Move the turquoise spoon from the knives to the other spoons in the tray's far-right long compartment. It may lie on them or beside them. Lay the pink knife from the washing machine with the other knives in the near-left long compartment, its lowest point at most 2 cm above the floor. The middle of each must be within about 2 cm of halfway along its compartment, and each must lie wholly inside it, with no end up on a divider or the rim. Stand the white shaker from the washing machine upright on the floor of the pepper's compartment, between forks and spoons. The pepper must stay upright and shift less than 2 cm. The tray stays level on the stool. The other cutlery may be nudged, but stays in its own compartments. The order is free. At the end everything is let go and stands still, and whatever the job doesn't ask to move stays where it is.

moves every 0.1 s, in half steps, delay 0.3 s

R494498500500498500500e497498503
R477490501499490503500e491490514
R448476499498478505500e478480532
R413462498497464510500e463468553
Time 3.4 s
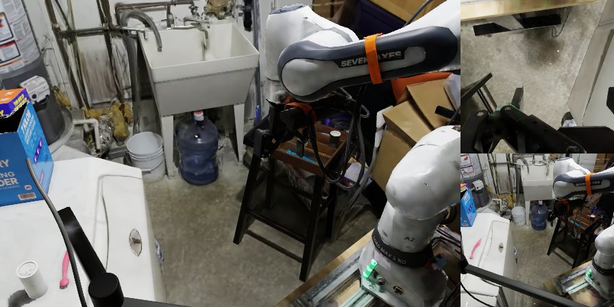C539 R535641415506599490414500450084e628548356

R377448493496452512500e442456577
R344442491493442516500e420450596
R316442487491432516500e394448613
R291446484492426518500e369450625
R268454480490420519500e345460630
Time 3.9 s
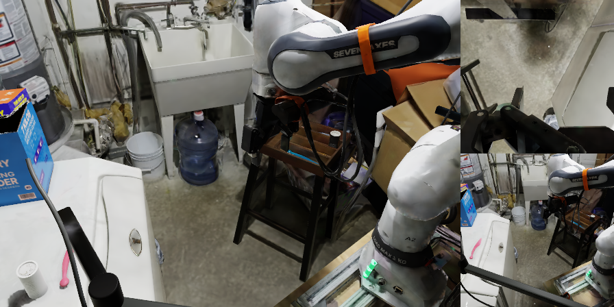C539 R521635414501600492426495433084e622545363

R253466474491416521500e324476630
R240482468494414522500e304496623
R233500458494414524500e290518611
R232518448497414525500e282542595
R236538437499414524500e280564575
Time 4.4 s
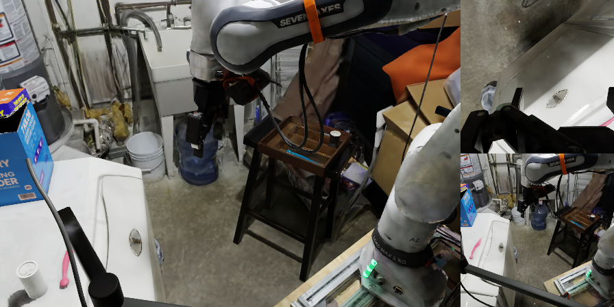C539 R482625407490599486470484406084e601540381

R243554428503418525500e283586554
R257570420506422526500e292604533
R275582415506426526500e305618513
R297590413508430525500e324626497
R320592415510436524500e345630484
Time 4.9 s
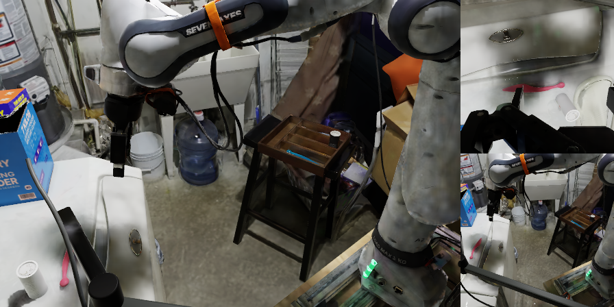C539 R437631392483596478524483405084e568548393

R343590418510442524500e368628477
R367582426511450522500e392620472
R392570440510458520500e414608472
R416554456509468518500e437588476
R438534473507478512500e456564481
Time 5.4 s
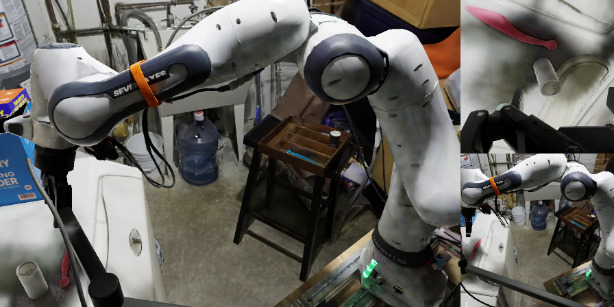C539 R408649373479594473561491421084e542566392

R458516493507488508500e472542490
R471502503507492506500
R481496507506496504500
R488496507503496503500
R491498506
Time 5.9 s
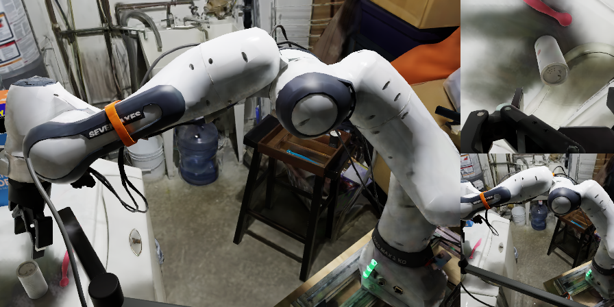C539 R399656366476593473571498430084e533577390

R493502505
R495502504
R497504503
hold
hold
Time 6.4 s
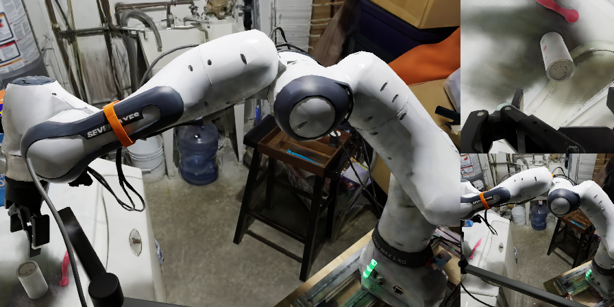C539 R397656367475593473572499431084e533578389

hold
R504498499
R504498499
hold
hold
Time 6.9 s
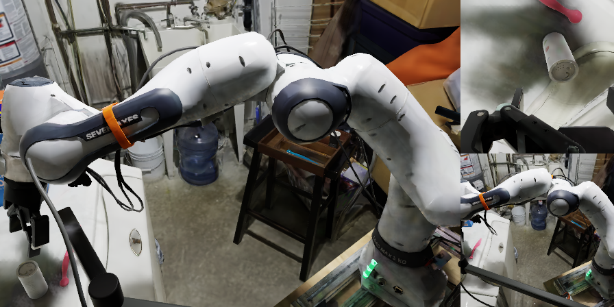C539 R397656367475593474573500431084e532579389

hold
R500514494503500501500
R497528486504500505500
R493552477507500508500
R489570472509502512500
R489578478508502510500
R492578486505504507500
R494570496502504506500
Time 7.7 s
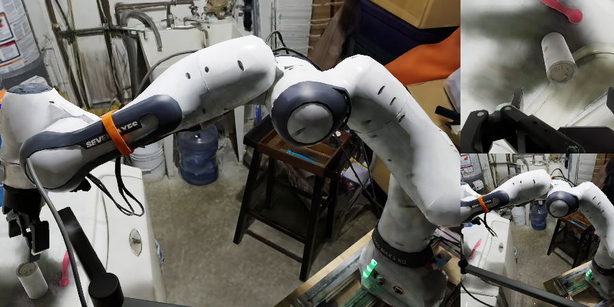C539 R396661365474594476574503432084e531581388

R494564502500506504500
R496550506500506504500
R497538503
R498520501
R498508501
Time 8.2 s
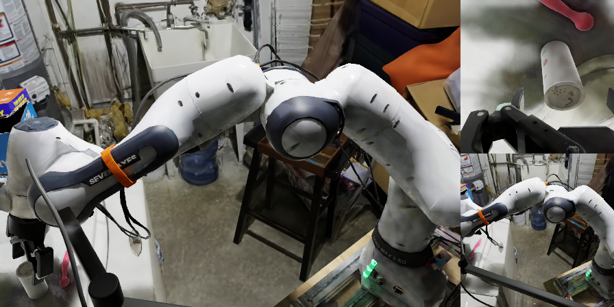C539 R395674363473594478573506432084e529585386

hold
hold
R500502500499502503460
R500502500499502503460
R500502500499502503460
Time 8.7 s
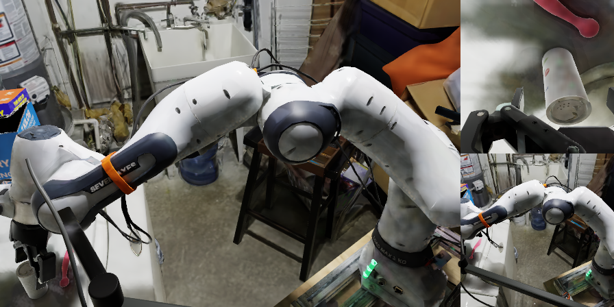C539 R395676363473594478573506432084e528586386

R502502499499502503460
R504502499500502500460
R506500498499502498460
R506496498499502498460
R504496499499502498460
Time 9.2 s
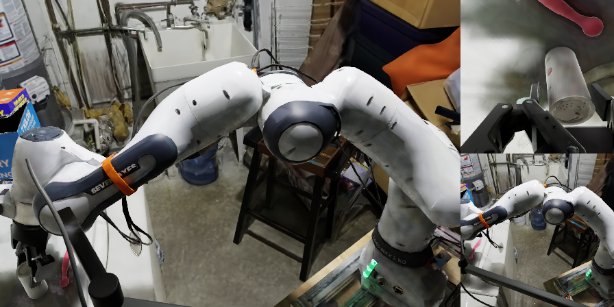C539 R394677363471593479573507432045e528586386

R504496499499500498460
R504496499499500498460
R504496499
R504496499
R504496500
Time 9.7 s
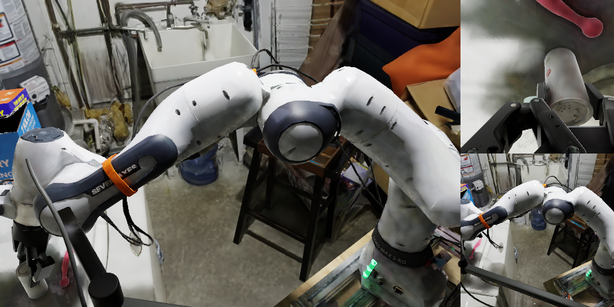C539 R394677363471593479572507431042e528586386

R504496500
R503474503
R503454503
R507420512
R510396520
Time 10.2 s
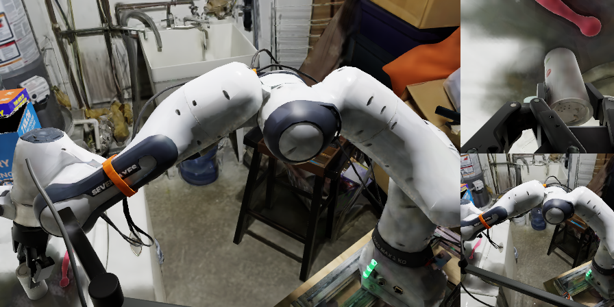C539 R395677362471593478572507431042e529585386

R521386541
R533388560
R537406565
R539424560
R531450541
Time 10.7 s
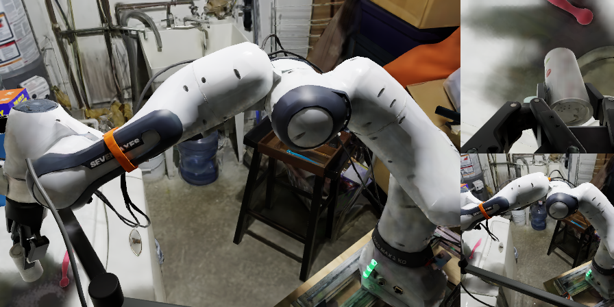C539 R396659367471593479572507431042e533578388

R525468525498494501490
R514486509498494501490
R506496500496494501490
R502500495497494503490
R498500494497494503490
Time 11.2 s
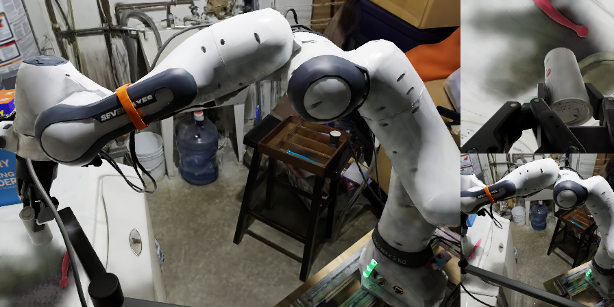C539 R401648377471594480570507429042e538570391

R496498495497494503490
R494496496497494503490
R492496497497494503490
R493496499
R494498500
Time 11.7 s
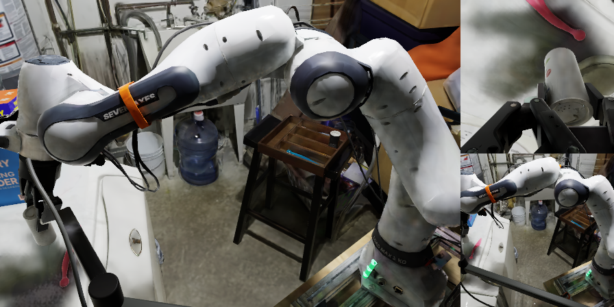C539 R402648377472594480571506430042e539569391

R494498500
R493498499
R495498498
R495498498
R495500498
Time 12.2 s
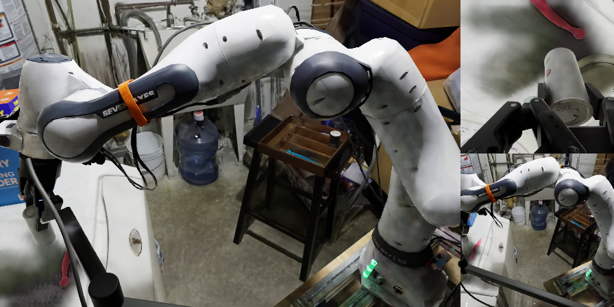C539 R402648377472593478573506432042e539569391

R496500500
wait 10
R496506512500502500490e497502503
R495512547500508500490e498506516
R493522606500516500490e496510534
R495534676500526500490e495516558
R503548744499536498490e498522581
R518560800499544498490e501528601
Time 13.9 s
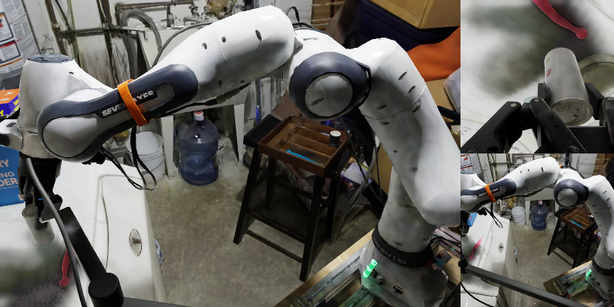C539 R401649381471593479571506430042e539570395

R517546721499532498490e502522577
R536552746500536500490e508526585
R562560779498542501490e518530598
R550546713498532501490e515524576
R587558767497540499490e528530597
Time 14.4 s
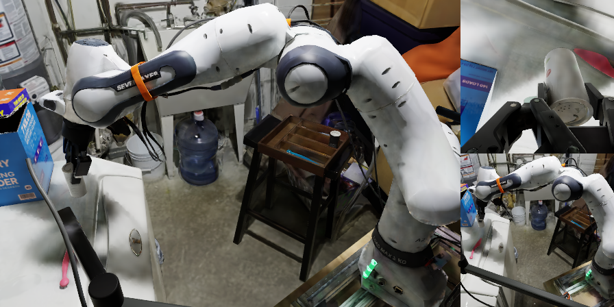C539 R405658429468594486552505415042e540574410

R627568809498548501490e543536612
R602552735498538501490e537528587
R650566774498546501490e553534601
R598542672498530501490e537524565
R650556716498540501490e557530583
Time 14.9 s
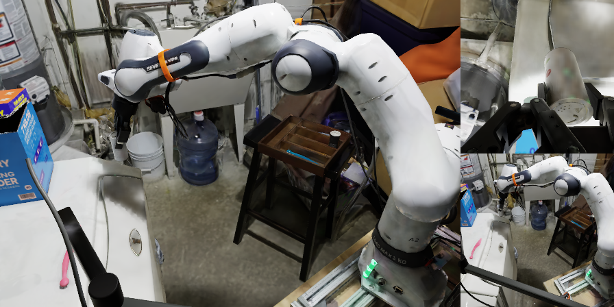C539 R424670484466594495526504404042e545579427

R712570758498550501490e580538597
R676556703498540501490e568530578
R732570726498548501490e589538587
R650546638498530501490e559526556
R703556658498538501490e581532563
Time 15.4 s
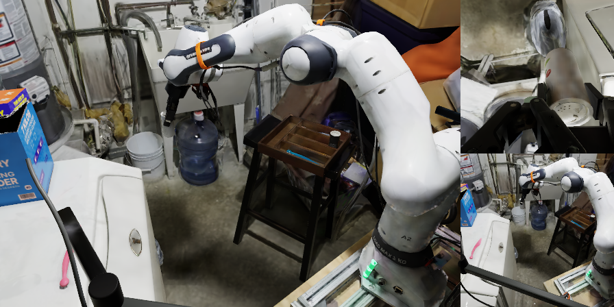C539 R458682530467594503498503400042e556585443

R761568674498546501490e603538569
R708552634500538500490e583530553
R755562637498544501490e603536554
R774566621500544500490e611538546
R697548583500532500490e582528532
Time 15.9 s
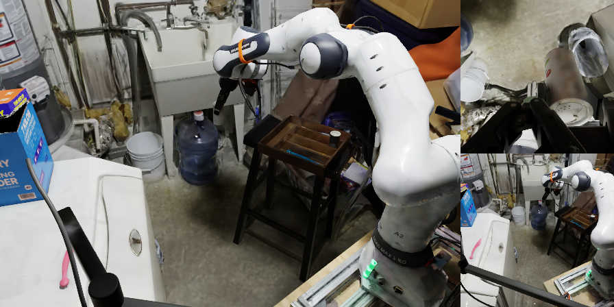C539 R503694563469594511471501404042e573591456

R719552574500534500490e591530528
R725552561500534500490e593530523
R736554552500536500490e598532519
R727550541500534500490e594530514
R683540526500526500490e578526508
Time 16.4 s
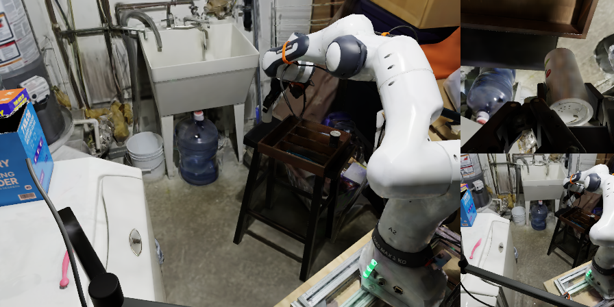C539 R550705581472595517447500415042e592596464

R611526514500516500490e551518503
R543510506502508499490e522510502
R501502504
R486498503
R489498500
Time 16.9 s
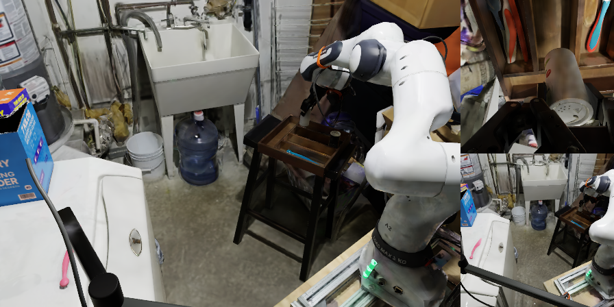C539 R586713587475595521432499426042e606600466

hold
hold
hold
hold
hold
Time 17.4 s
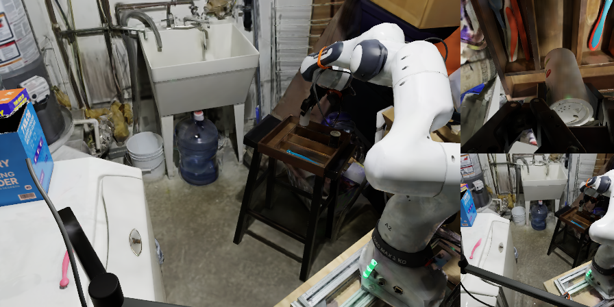C539 R584712587475594522433500425042e606601466

hold
hold
hold
R496522495498496501490
R494544491498492501490
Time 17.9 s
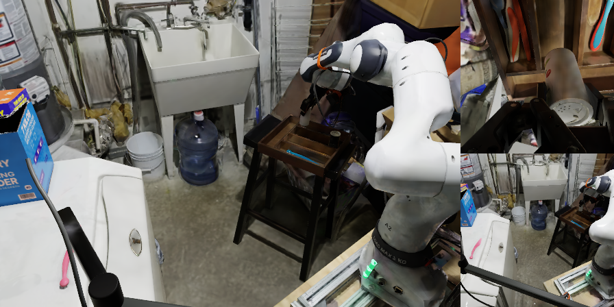C539 R584712587476595522433500426042e606601466

R493568494500492500490
R496576500500492500490
R499572507503494501490
R501552513504494500490
R500540517504494500490
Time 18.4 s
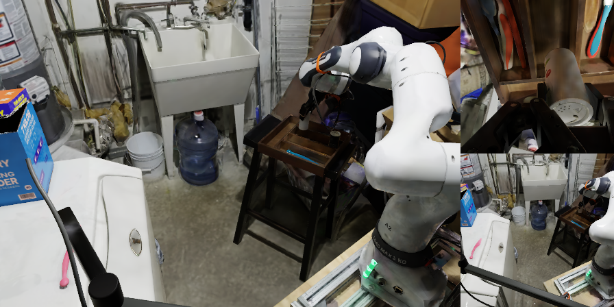C539 R583720584476595520433499425042e606604467

R501536514503494501490
R502532516503494501490
R500528517504494500490
R500524515504494500490
R500516515504492500490
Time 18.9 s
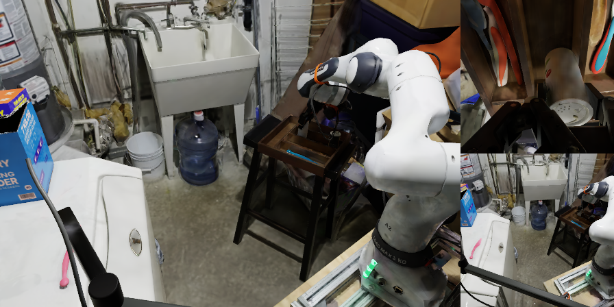C539 R583729584476595520433498426042e606611468

R500514515504492500490
R500514515503494501490
R501516513502494499490
R501514513502494499490
R500510511502494499490
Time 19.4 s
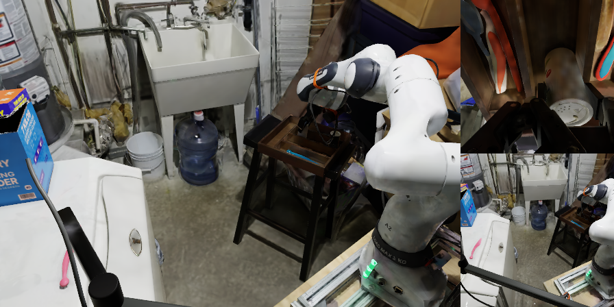C539 R583732585476595520433499426042e606615468

R500504511502494499490
R502502510502494499490
R504502509502494499490
R504502509502494499490
R503502507
